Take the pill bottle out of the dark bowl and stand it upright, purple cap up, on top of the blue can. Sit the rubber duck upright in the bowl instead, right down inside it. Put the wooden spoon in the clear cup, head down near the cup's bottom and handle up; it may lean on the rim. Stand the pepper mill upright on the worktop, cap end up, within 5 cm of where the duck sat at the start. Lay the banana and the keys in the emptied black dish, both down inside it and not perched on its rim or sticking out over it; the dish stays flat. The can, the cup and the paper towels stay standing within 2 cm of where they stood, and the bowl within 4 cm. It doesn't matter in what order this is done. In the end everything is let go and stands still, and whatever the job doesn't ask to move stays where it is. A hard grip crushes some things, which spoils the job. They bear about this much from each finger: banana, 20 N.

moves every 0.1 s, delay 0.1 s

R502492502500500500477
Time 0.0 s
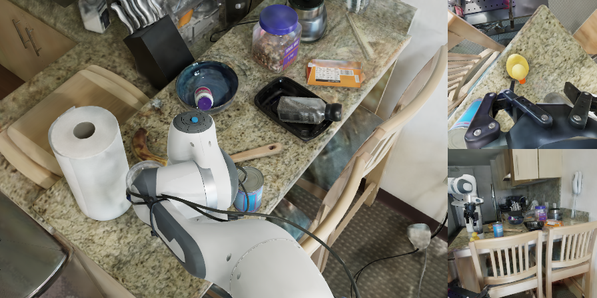C554 R480753375491599489401490496088e534654277

R503485504501500500477
R512479514503500500479
R521475524504500500489
R522478521503500500500
R525481526504499499500
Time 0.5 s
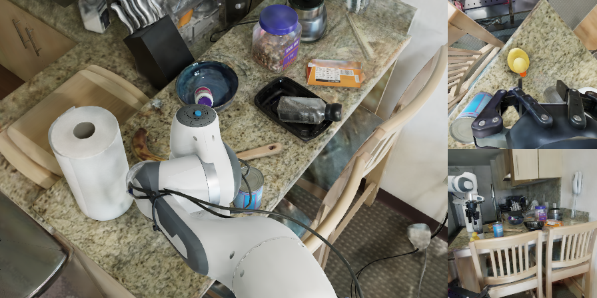C554 R481750379490599492401489496065e534654277

R525485531504499499500
R526486536505499499500
R522489544506499499500
R518492551506499499500
R513494554506499499500
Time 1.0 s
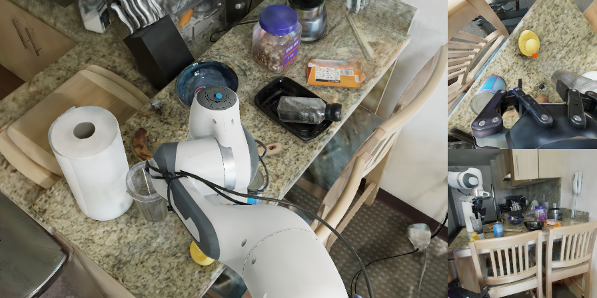C554 R489744389489599498401489497065e535654279

R509497556506499499500
R506498557506499499500
R505499557506499499500
R503499558506499499500
R502500558506499499500
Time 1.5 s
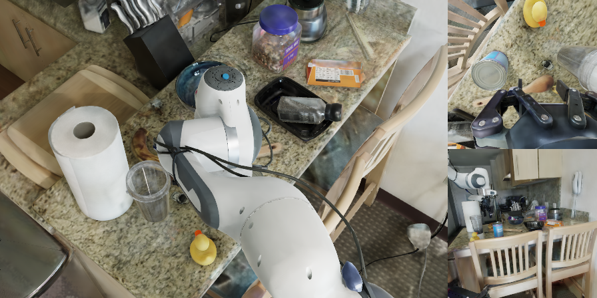C554 R491742409489599507401489497065e532654290

R502500558506499498500
R502501558506499498500
R501502559507499499500
R501502559506499499500
R501503559506499499500
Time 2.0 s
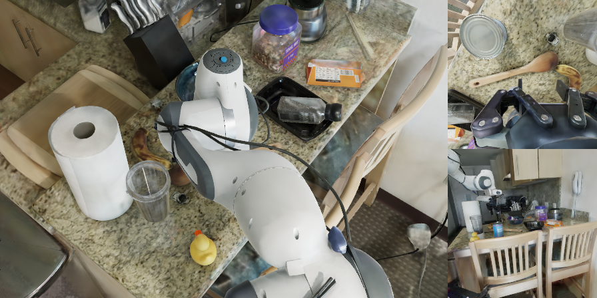C554 R491742425489598514401489496065e529655302

R501503559506499499500
R501503559506499499500
R501504559506499499500
R500504560506499498500
R500505560507499498500
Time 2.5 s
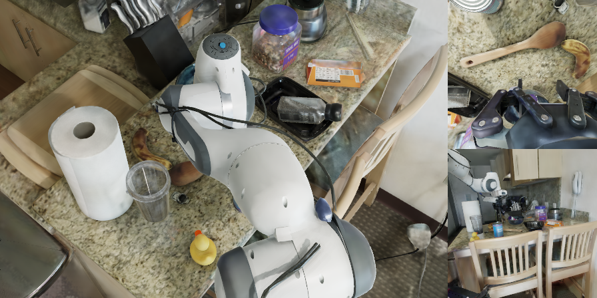C554 R490744446489597522401489496065e527660316

R500505560507500498500
R500506560506500499500
R500506558506500499500
R500505545505500499500
R501506540504500499500
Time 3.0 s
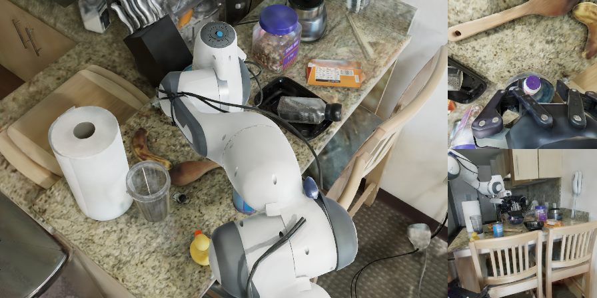C554 R489746464489595529401490496065e524667328

R501507535504500499500
R501506533504500499500
R502506530503500499500
R502505526
R502506522
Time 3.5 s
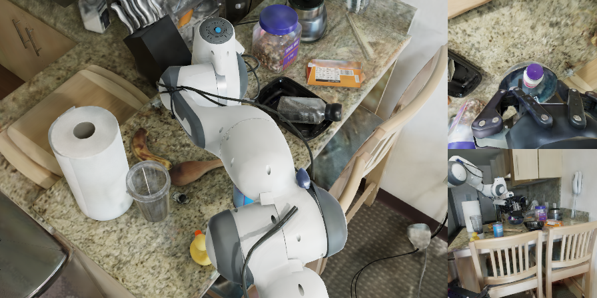C554 R488748473489594533401490496065e523673336

R502507518
R503508514
R503509512
R503509512
R503507511502499498500
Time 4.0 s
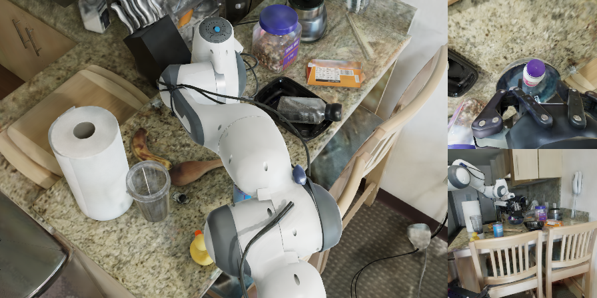C554 R487751477489594533401490496065e522676339

R504504510
R504502508
R503500506
R503500506
R503500505
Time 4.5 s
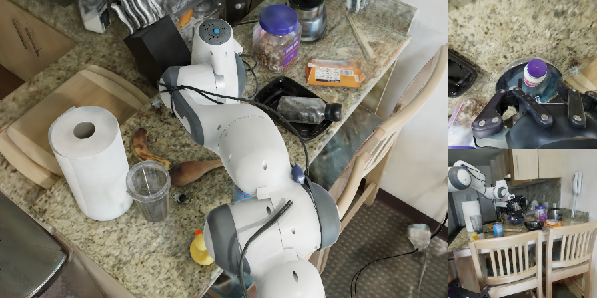C554 R487753478489594534401490496065e522677340

R503501505
R502501504
R502501503
hold
hold
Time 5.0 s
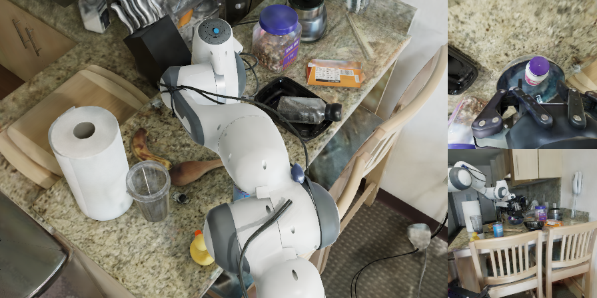C554 R488753480490593535400491495065e522678341

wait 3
R498510502499499501500
R497521504
R495529508499499502500
R494531510
R494527510
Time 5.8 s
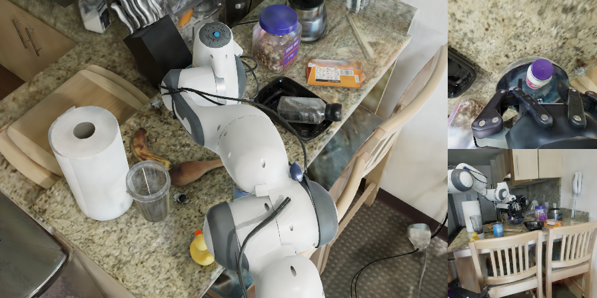C554 R488758481491594534400492494065e521680343

R493521509
R494512506
R494508505
R494506504
R494507503
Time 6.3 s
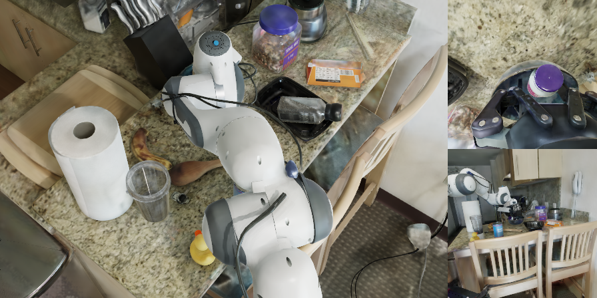C554 R488765483491594534400492494065e521684346

R493508503
R493509503
R493509504
R494507503
R494504502
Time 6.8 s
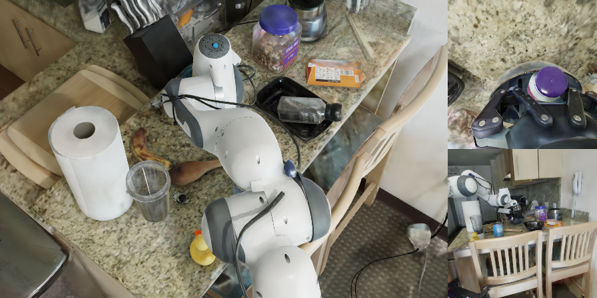C554 R487768484490594534400492494065e520686348

R494501501
R495500500
R495499500
R495500499
R497500499
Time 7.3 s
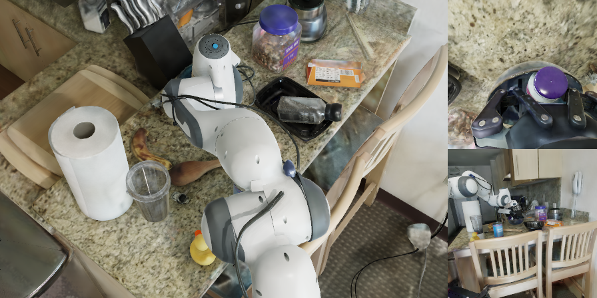C554 R486769485490593534401491494065e520686348

hold
hold
hold
hold
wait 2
R500500500499499500460
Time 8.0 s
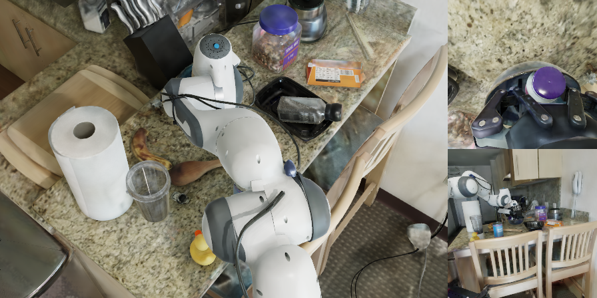C554 R486769485488593534401490494065e520686348

R500500500499499500460
R500500500499500500460
R500500500499500500460
R500501499499500499460
R500501499499500499460
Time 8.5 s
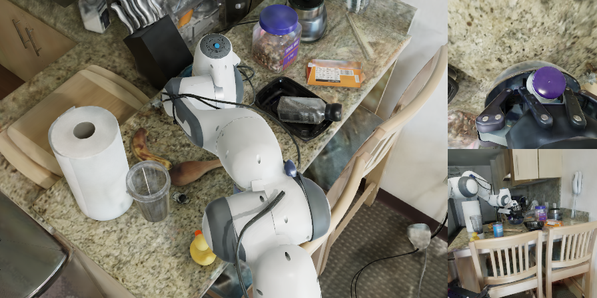C554 R486769485488593534401490493050e521687349

R500501498499500499460
hold
hold
hold
hold
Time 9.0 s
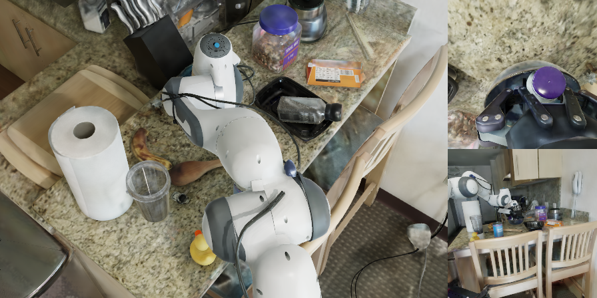C554 R486769485488593533401490493050e521687349

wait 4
R501494499
R501487499
R506473495497500499490
R510460491495501499490
R517446480490501499490
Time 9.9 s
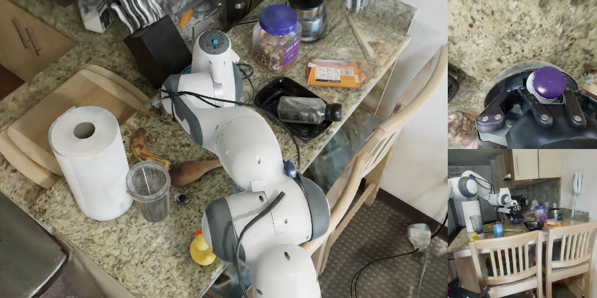C554 R485767484489595531401490493050e521686349

R524437471486501498490
R528438459482501498490
R528442452481500498490
R524455452483500499490
R520466454485500500490
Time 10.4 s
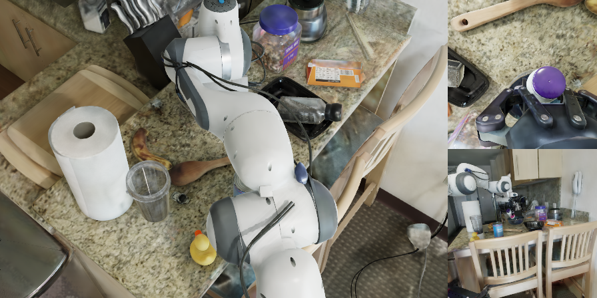C554 R494748470493599509400494496050e523683346

R517474457486500500490
R515478457486499500490
R514478457487499501490
R514478457488500501490
R515478456488500501490
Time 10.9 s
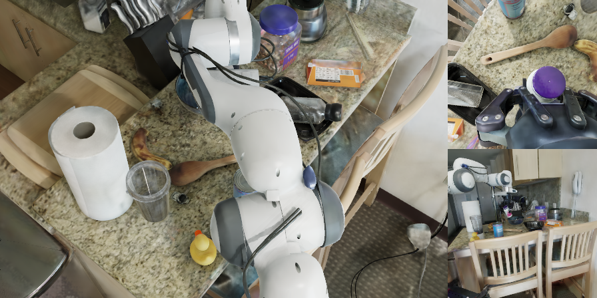C554 R500741453497599488400497497050e525680344

R515479454487500501490
R515480454487500501490
R513483456488500502490
R512486461490500502490
R510489466492500502490
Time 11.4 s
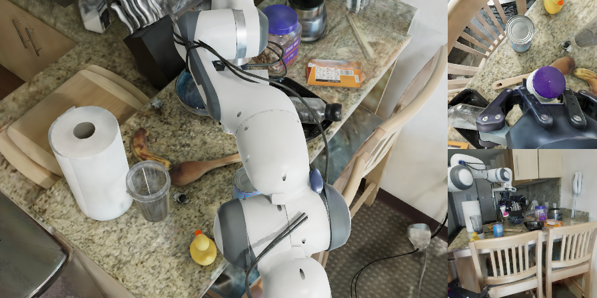C554 R506735437500595470400500497050e526677341

R508492471494500502490
R506493474495500503490
R504494481497500503490
R504495483498501503490
R504495485498501503490
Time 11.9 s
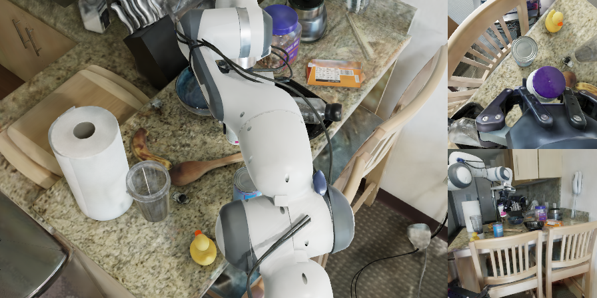C554 R509733429502592462400500497050e527676340

R504495484498501503490
R503495484498501503490
R503495485499501503490
R503496485499500503490
R502496487500500503490
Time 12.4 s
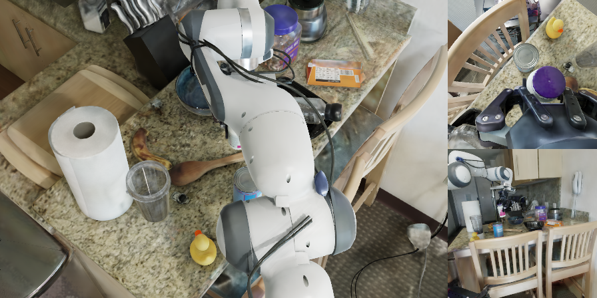C554 R510733426502591458400501497050e527675339

R502496490500501503490
R501496492501501503490
R501496493501501503490
R501496494501501503490
R501496494501501503490
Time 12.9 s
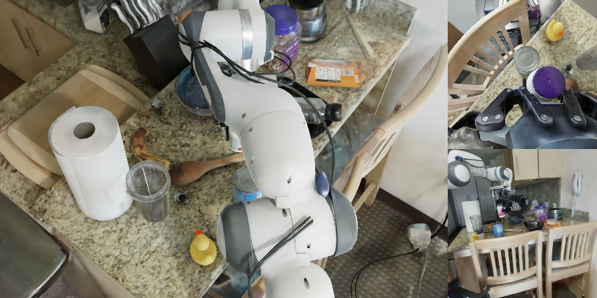C554 R510733424502590457400501497050e527674338

R501497495501501503490
R500499497
hold
R499503503
R499503504
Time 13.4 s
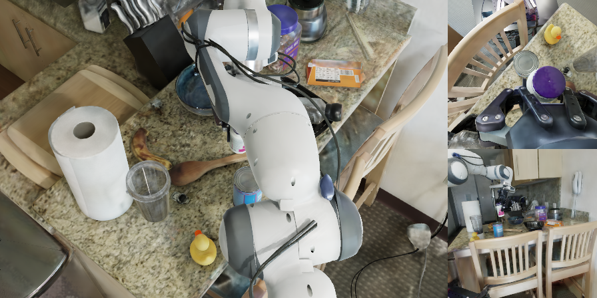C554 R511731422499590457400498498050e528672336

R499503504
R499501503
R499500502
R499500502
hold
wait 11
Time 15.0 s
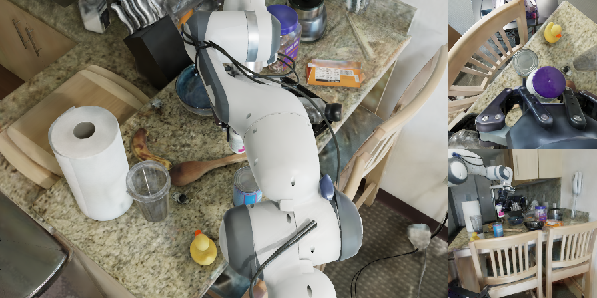C554 R511732423499591458400498498050e528671335

hold
hold
hold
hold
hold
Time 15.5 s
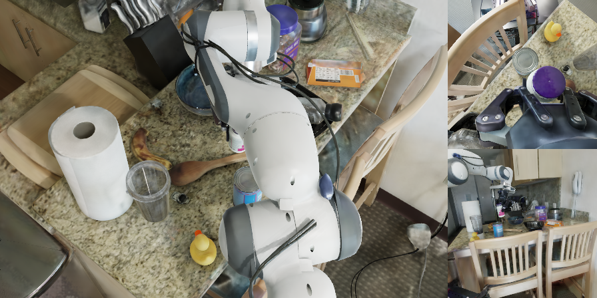C554 R510732423499591458400498497050e528672336

hold
R503499491
R506500484
R510502469494500499490
R515503457490500498490
R515502459491500498490
R516503459490499498490
R516504461490499499490
R515503465491499499490
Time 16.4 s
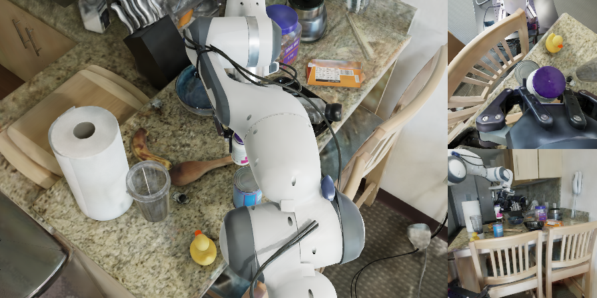C554 R512734415500587450400499498050e528670334

R514507472494499499490
R512509477496500499490
R511510479497500499490
R510507482
R509507486
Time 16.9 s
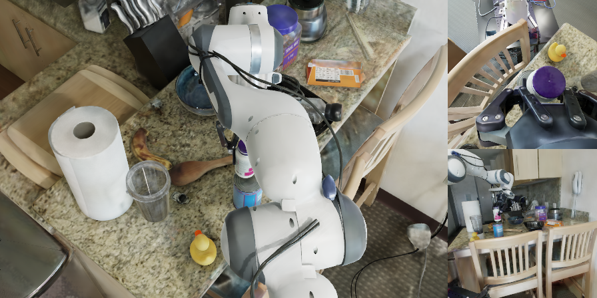C554 R514737409501582443400499498050e529670333

R508507488
R508508490
R507510491
R507510492
R507508492
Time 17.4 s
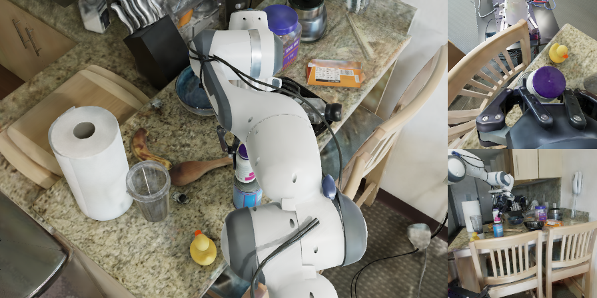C554 R515740408501582442400500498050e529669333

R507505492
R507502492
R507501492
R507500492
R507500492
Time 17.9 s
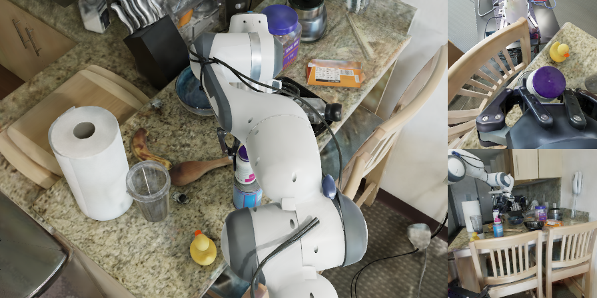C554 R515741408501582443400499498050e529669332

R506502492
R504503494
R502504496
R500504499
R499502501
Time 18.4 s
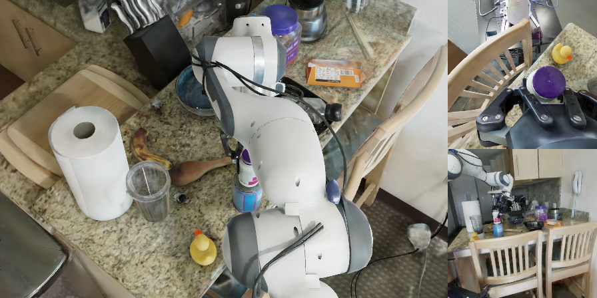C554 R517741406501583444400500498050e530667329

R499500502
R499500502
R499500502
R499500502
R499500502
R499500502
R499500502
R499500502
R499500502
R499500502
R499500502
R499500502
R499500502
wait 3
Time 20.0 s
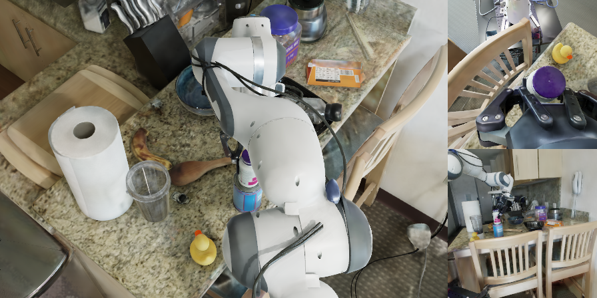C554 R517741406501583444400500497050e530667329

hold
R500500499499500500532
R500500499499500500532
R500500499499500500532
R500500498499500500524
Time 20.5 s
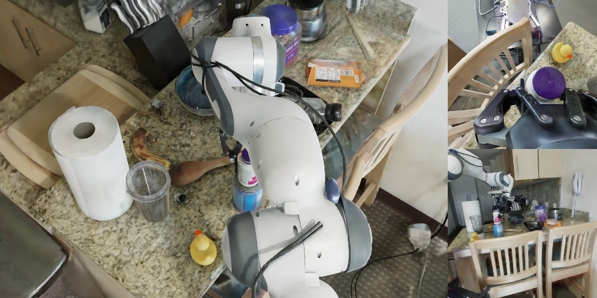C554 R516742406501583444400500497063e530667330

R500499498499500500515
R500498498499500500506
R500498498
R500498499
hold
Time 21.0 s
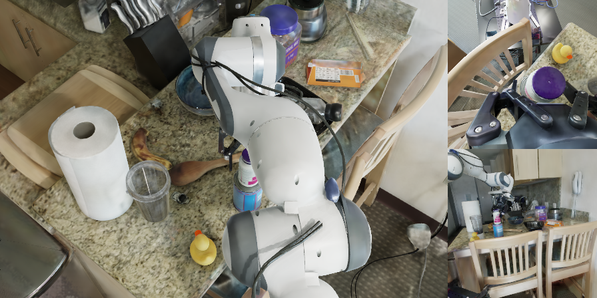C554 R516742406501582443400500497082e530668330

hold
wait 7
R500491505
R500483511
R500473519
R500466525
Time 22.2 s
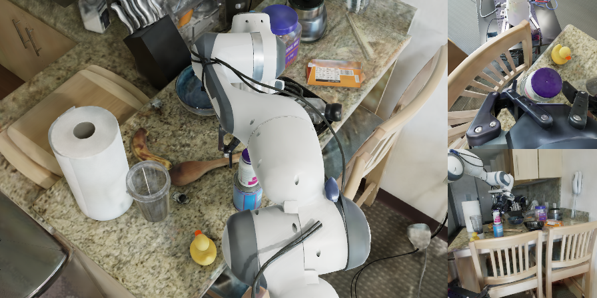C554 R516739407502582443400500497082e529668331

R500462521504501499500
R501461515507503498500
R500461500512505496500
R499460487516507494500
R493469472519509494500
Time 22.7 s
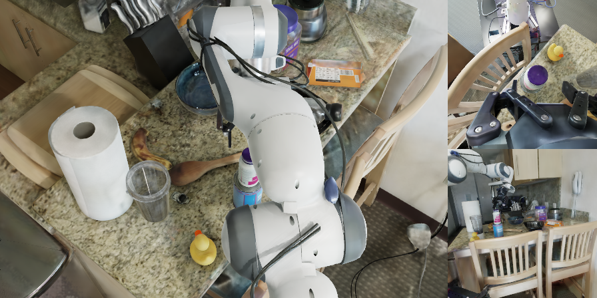C554 R516725412502585448400501498082e529669332

R487479461523509494500
R483497452523509494500
R481512446523509494500
R486520451518508495500
R487529452517508496500
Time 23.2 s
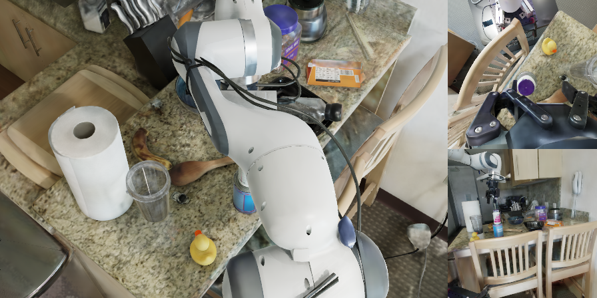C554 R509716403503595470401506508082e530658309

R487535456518508497500
R487537459518508497500
R486539459518508497500
R486539459519508497500
R486540460519507498500
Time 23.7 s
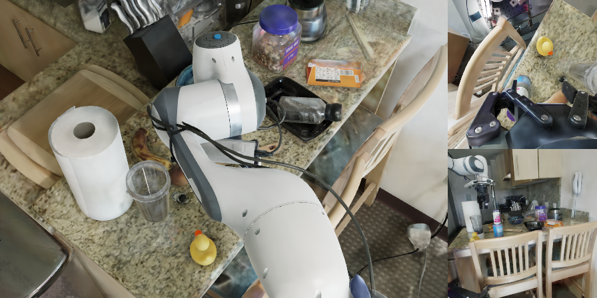C554 R502726391505599486402507517082e532654285

R487541460520507498500
R488541461520507498500
R489541462520508498500
R490541463519508498500
R491542465519507498500
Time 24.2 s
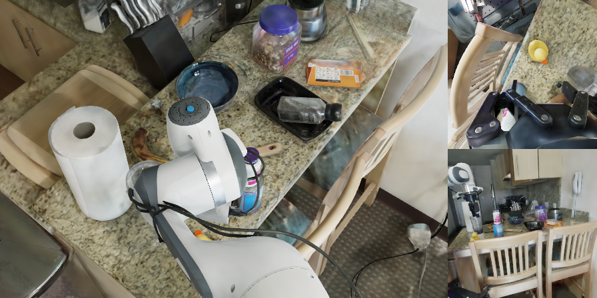C554 R494737381507600503403506524082e534655268

R492540468518507499500
R498530476515506499500
R501527481513505500500
R502524485512505500500
R502524488511504500500
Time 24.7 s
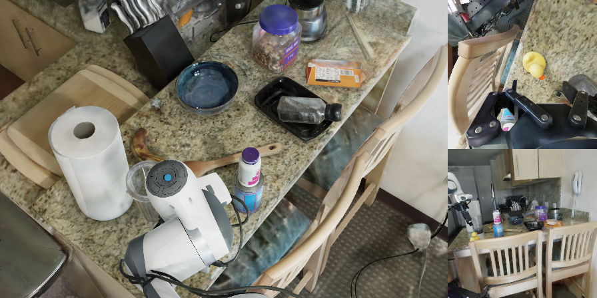C554 R488750371510598518405504530082e536659254

R502523488510504500500
R502519490509503500500
R504516494508503501500
R506513497507502501500
R507512499506502501500
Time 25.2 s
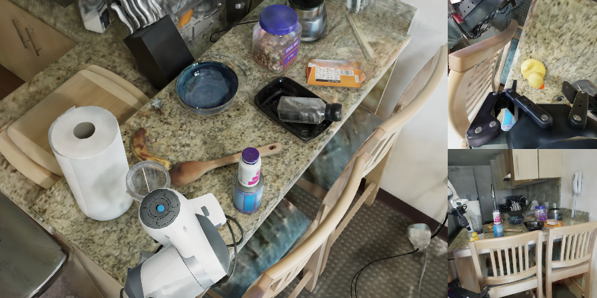C554 R486757367511596524406503533082e535661251

R507512500506502501500
R507512500505502501500
R506512500505502501500
R506509500504502500500
R506507500504502500500
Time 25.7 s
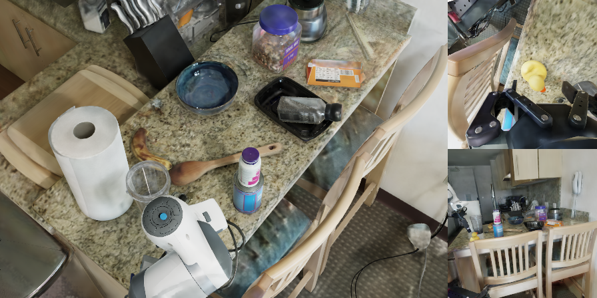C554 R487760367511596526406501533082e535661251

R505506501504501500500
R506505501504501501500
R506505501504502501500
R506505501504502501500
R506504500503501500500
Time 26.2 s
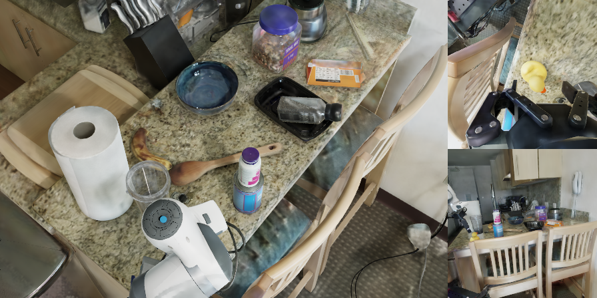C554 R487761368511596527406501534082e535661250

R505501500
R504499500
R502497500
R501497500
hold
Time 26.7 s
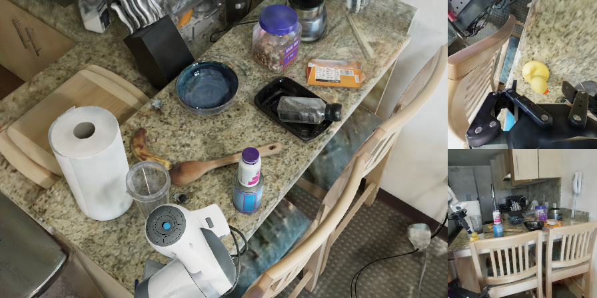C554 R488762368511595529406500534082e536661249

hold
hold
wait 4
R500510502499503500500
R500518505499506500500
R501527508499506500500
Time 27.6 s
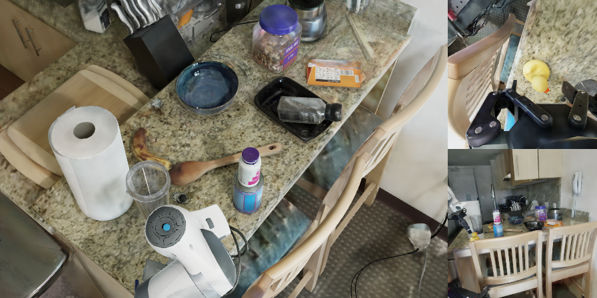C554 R489762368511595530407500536082e535662249

R500531510499504501500
R500530511
R499527510
R498521508500501501500
R497517506
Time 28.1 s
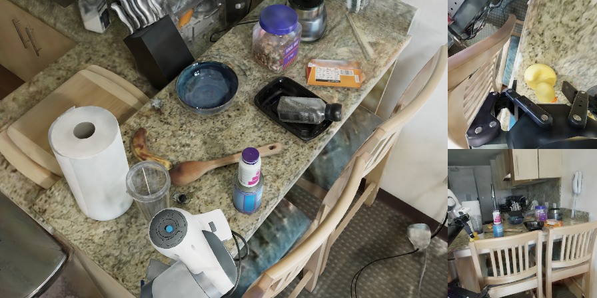C554 R490771370513595529408500540082e531659255

R497514505
R498512505
R498512505
R498512505
R498512505
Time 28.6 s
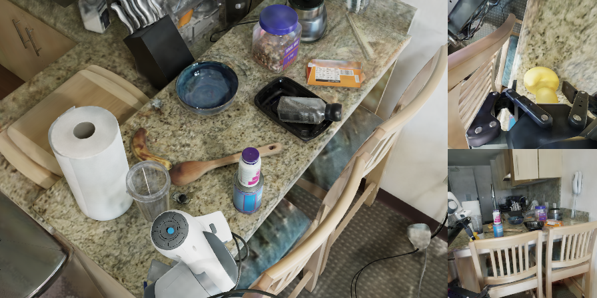C554 R490776371513595529408500540082e528658260

R498509504
R497507503
R497504502
R497503502
R497502502
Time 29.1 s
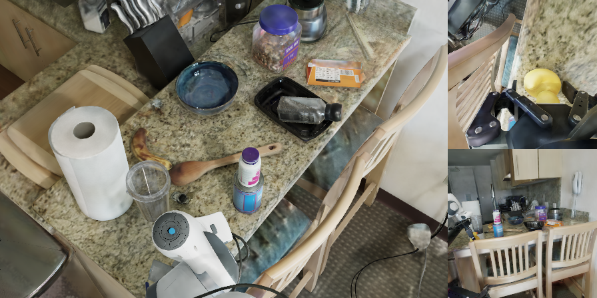C554 R490778372513595528408501540082e527657262

R497502502
R498502502
R498502501
hold
hold
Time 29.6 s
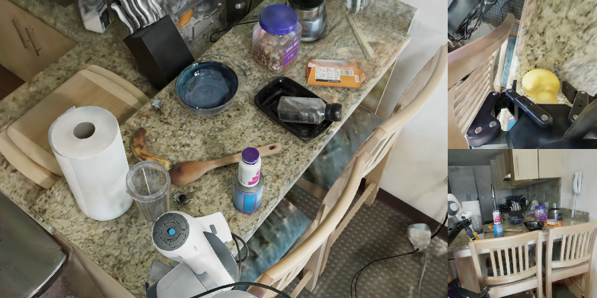C554 R490778372512595529408500540082e527657263

hold
hold
hold
R500499501500500500460
R500499501500500500460
R500499501500500500460
